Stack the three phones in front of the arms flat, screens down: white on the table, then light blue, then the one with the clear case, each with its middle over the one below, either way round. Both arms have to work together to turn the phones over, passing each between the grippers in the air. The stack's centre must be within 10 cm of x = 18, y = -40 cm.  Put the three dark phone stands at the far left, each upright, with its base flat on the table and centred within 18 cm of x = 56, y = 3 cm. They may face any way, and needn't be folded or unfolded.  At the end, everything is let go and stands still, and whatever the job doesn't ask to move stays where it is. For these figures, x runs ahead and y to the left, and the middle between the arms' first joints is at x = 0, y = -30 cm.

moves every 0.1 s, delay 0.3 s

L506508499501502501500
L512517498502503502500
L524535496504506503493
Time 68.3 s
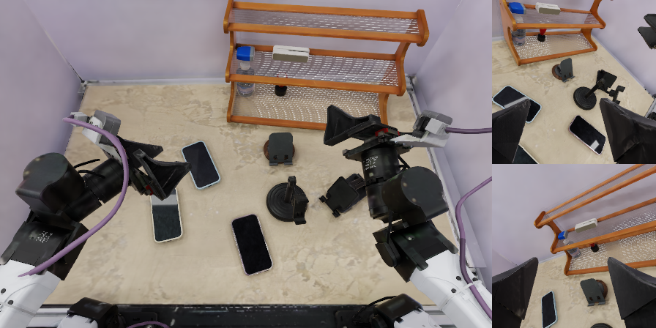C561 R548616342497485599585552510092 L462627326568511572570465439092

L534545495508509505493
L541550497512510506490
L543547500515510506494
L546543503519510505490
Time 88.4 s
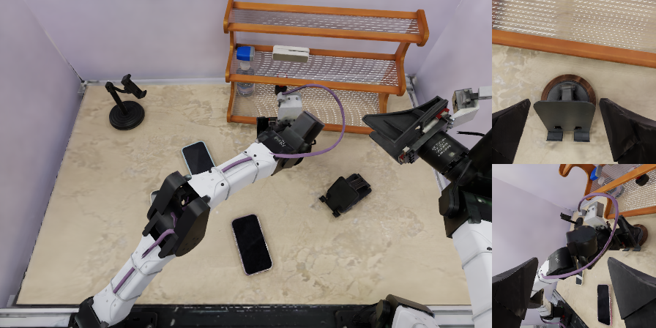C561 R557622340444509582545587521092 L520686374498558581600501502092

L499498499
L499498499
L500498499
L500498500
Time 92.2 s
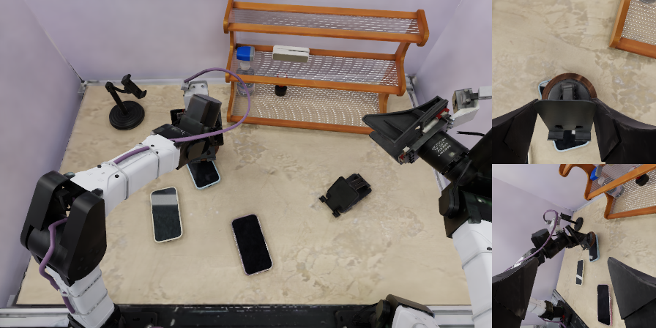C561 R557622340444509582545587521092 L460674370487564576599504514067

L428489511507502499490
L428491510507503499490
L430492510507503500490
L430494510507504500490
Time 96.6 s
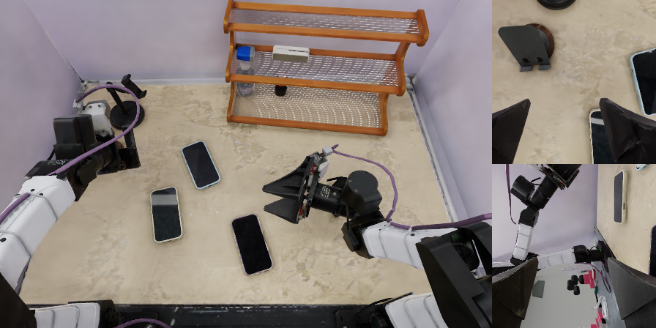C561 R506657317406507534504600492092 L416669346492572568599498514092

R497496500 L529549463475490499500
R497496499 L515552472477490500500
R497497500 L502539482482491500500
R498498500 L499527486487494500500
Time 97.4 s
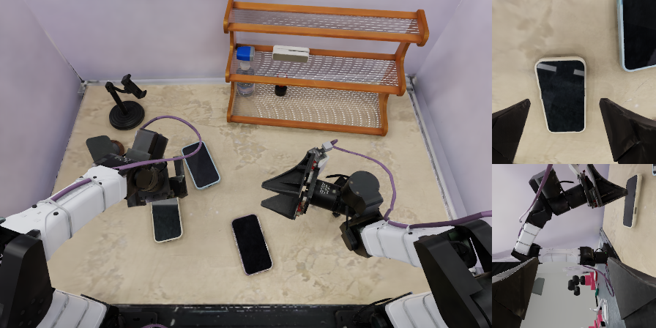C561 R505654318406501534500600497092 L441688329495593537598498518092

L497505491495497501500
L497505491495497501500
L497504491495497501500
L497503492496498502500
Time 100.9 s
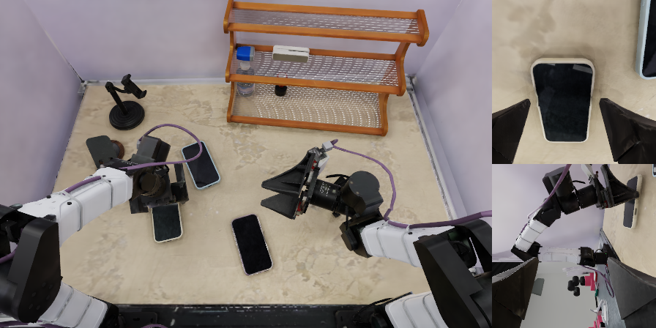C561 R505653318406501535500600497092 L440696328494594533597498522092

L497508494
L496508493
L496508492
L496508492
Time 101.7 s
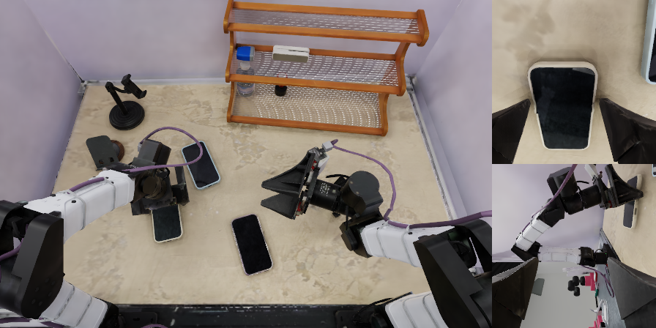C561 R505654318406501535500600497092 L439699327494594533597498522092

L499503497499500501460
L499502497499500500460
L500502497499499500470
L499502496499499500476
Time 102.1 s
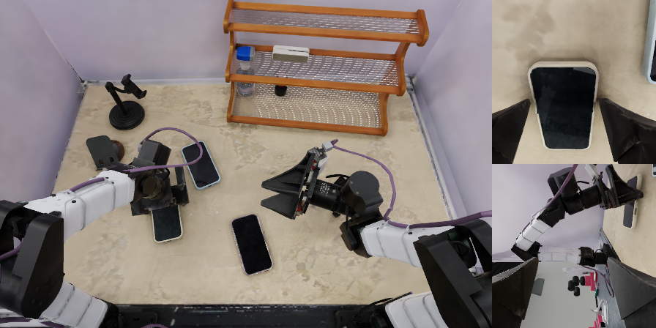C561 R505654318406501535500600497092 L439699327494594533598499522086

L499503496499499500476
L499503496499500500476
L499503496
L499502496
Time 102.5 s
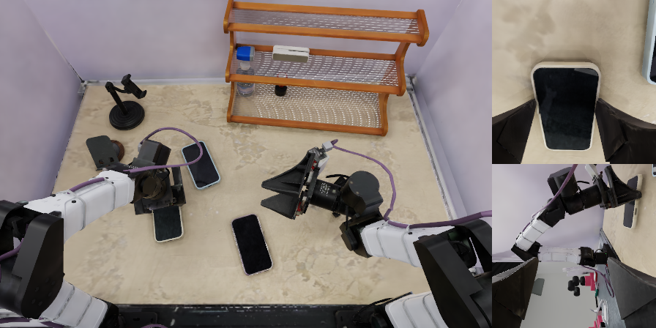C561 R505654318406501535500600497092 L439699328494594533598498522076

L499497496
L499491496
L502479496499500496490
L504466496500501492490
L514451496502502480490
L527437500505504469490
L540433504508505461490
L549435504508507457490
L557439500507508454490
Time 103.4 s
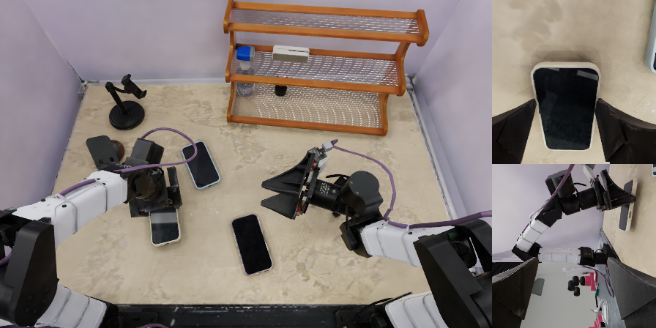C561 R505654318406501535500600497092 L439695325500595530597492523076

L561440498507508451490
L563439498508507450490
L564439498509507449490
L566437498509507448490
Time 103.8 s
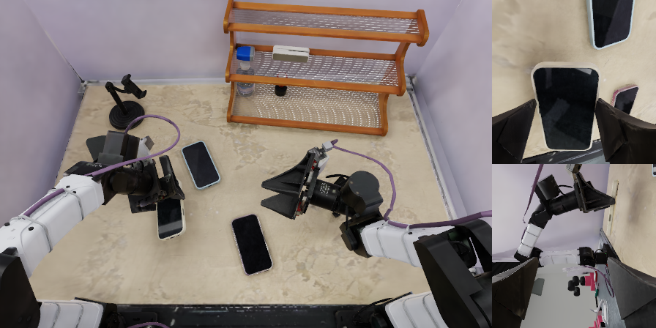C561 R505654318406501535500600497092 L448682325533588535589459520076

L567434500510507447490
L567432501511508447490
L568429500513509447490
L566429500513510450490
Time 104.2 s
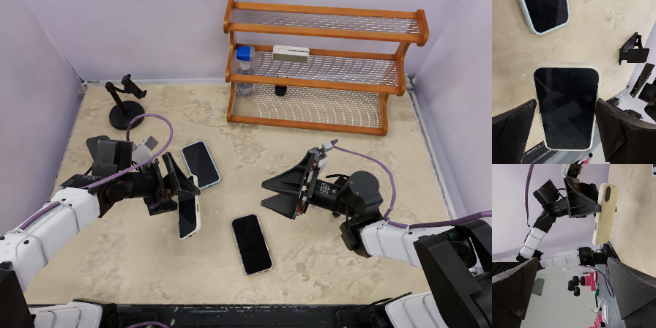C561 R505654318406501535500600497092 L462675324564567537566427517076

L562434500513510453490
L558440499512509459490
L556444497513508465490
L546447495512507473490
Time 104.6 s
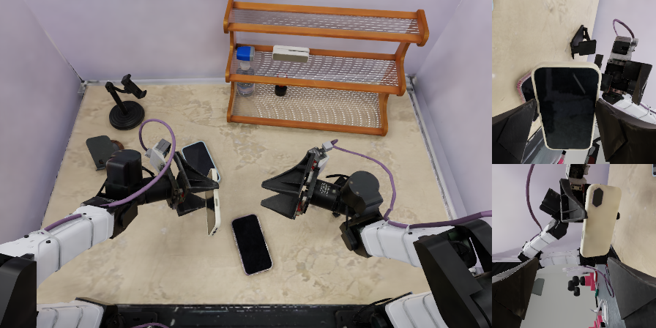C561 R505654318406501535500600497092 L477668324585536539533407514076

L533450497512505480490
L517454501511502486490
L510461503510501489490
L509468502508502492490
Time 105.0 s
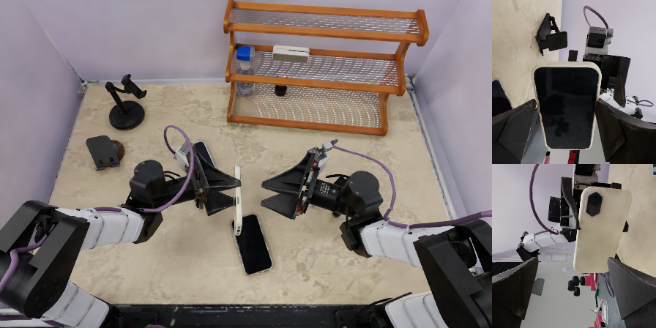C561 R505654318406501535500600497092 L492664323593514535511401511076

L509471500507502493490
L509473500507503493490
L508473500507503493490
L507475500507502494490
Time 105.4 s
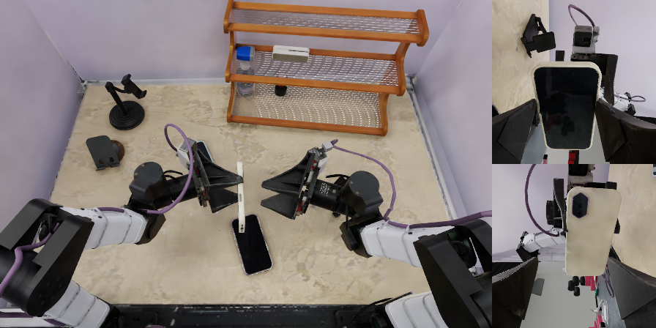C561 R505654318406501535500600497092 L493660324593508536505400508076

L505481500505501496490
L502490499503501498490
L501494499
L499496500
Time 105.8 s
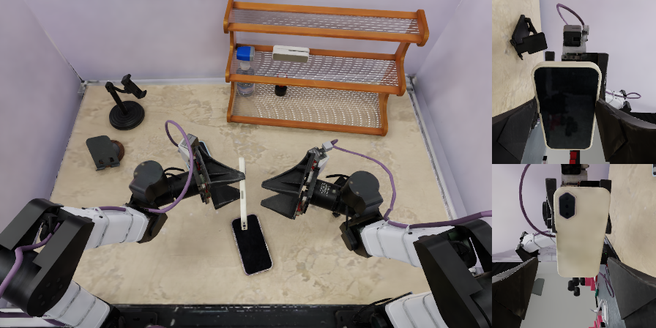C561 R505654318406501535500600497092 L495655324593502536501400503076

L499497500
L499498499
L499498499
L499498499
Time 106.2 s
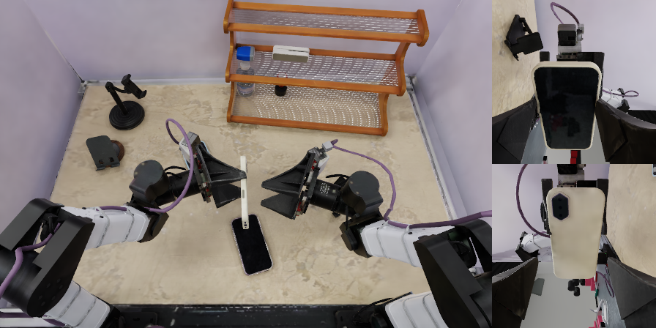C561 R505654318406501535500600497092 L496654324594501535500400502076

hold
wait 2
L499503500
L499503500
L500503500
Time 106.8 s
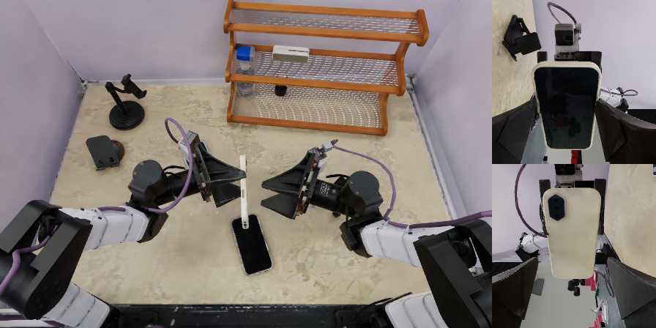C561 R505654318406501535500600497092 L496653324594500535499400501076

L500503500
L500503500
L500502500
L500503500
R497500498 L500502500
R494499497501500499500 L500502500
R487500496
R484499498
R480498501502502500500
R479498505502503500500
R483499507502504500500
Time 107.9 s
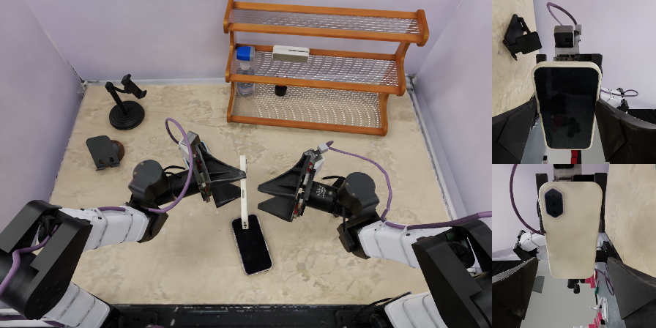C561 R502654316405502532501600496092 L496653324594500535500400502076

R488499508501505500500
R495499508502505500500
R499499508502504500500
R501499507501504500500
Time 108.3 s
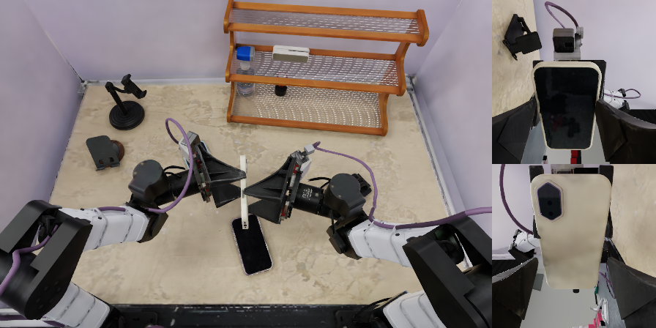C561 R495654315405502530501600497092 L496653324594500535500400502076

R501499506501503500500
R501498506501503500500
R501498505
R501498504
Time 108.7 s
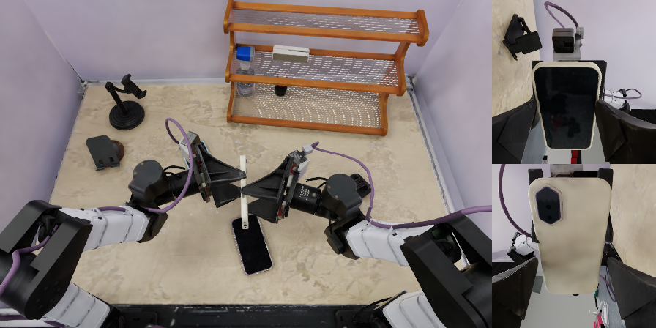C561 R494654315405502532502600497092 L496653324594500535500400501076

R501499503
R501499502
hold
hold
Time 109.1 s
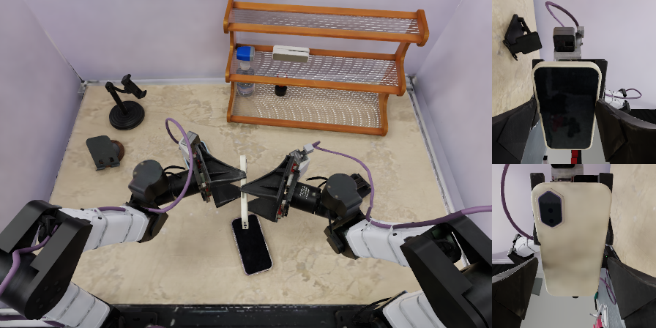C561 R494654316406502534502600498092 L496653324594500535500400501076

hold
hold
R500498500501500500460
R500498499501500500460
R500498499501500500470
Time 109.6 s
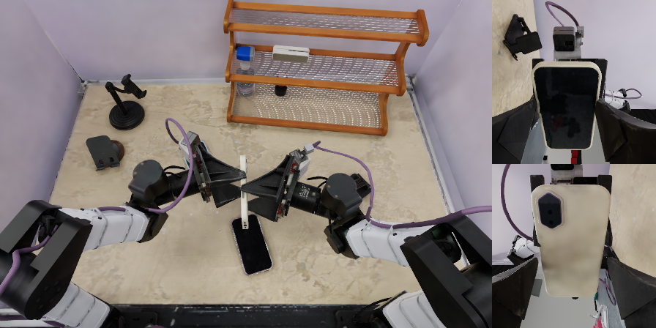C561 R494654317406503534502600497092 L496653324594500535500400501076

R500499500501500500475
R501499500501500500475
R500499500501500500475
hold
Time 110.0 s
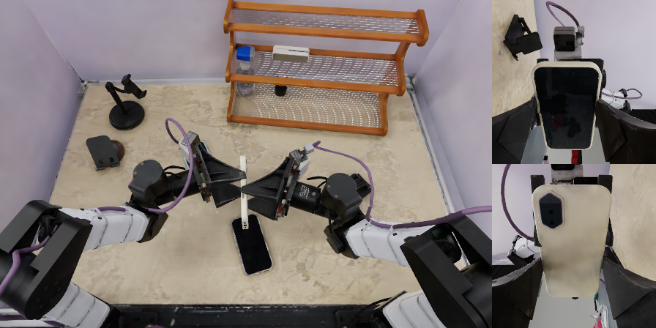C561 R494654317406502534502600498076 L496653324594500535500400501076

hold
L500500500499500500518
L500500500499500500518
L500500500499500500516
R500496500
R500494500
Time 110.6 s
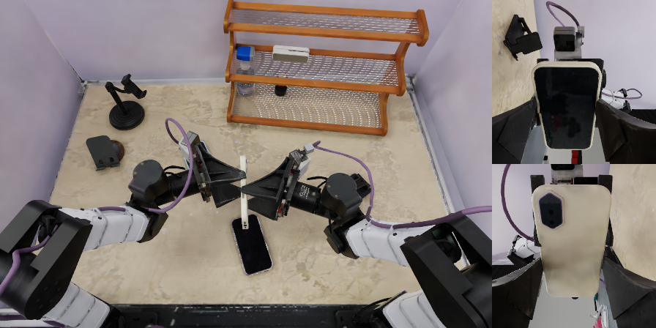C561 R494654317406503534502600497076 L496653324594500535500400501083

R500494500
R500494500
R500494499
R500494499
R507495500 L493500500
R514497500 L486501500
